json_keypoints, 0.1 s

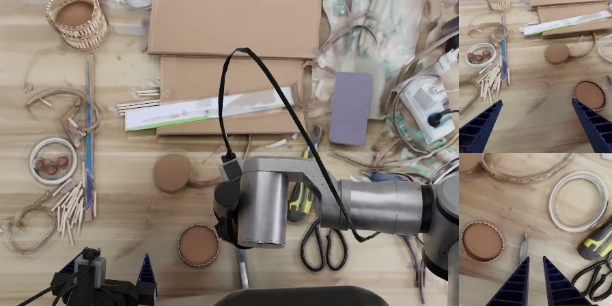R 284 -20 48, 7 7 -100, 34 -94 -4, 22. L 237 216 104, 79 -13 -60, -15 -99 2, 103. Camera 133 25 1136, 26 -1 -97, -4 -100 0
{"right": {"points": [275.3, -28.2, 167.6, 276.7, -0.2, 49.0, 291.3, -39.9, 47.4]}, "left": {"points": [142.1, 231.4, 176.2, 227.9, 154.9, 105.5, 245.9, 276.9, 103.0]}}

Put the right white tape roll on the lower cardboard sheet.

{"right": {"points": [291.0, -49.0, 163.9, 295.0, 4.8, 48.7, 331.2, -71.2, 45.3]}}
